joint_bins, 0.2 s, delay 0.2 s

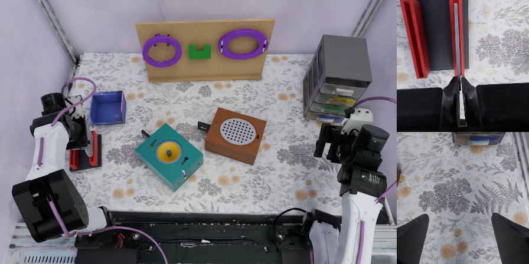R joints -21 38 41 -38 -11 -7, 228 -360 202, 82 -11 -56, -13 -99 -1, 79. L joints 21 78 56 -43 5 10, 270 402 117, 43 7 -90, 18 -98 1, 3. Camera -173 12 972, 50 2 -87, 1 -100 -2

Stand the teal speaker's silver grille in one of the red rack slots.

128 128 128 128 128 128 232 128 128 127 129 128 128 0
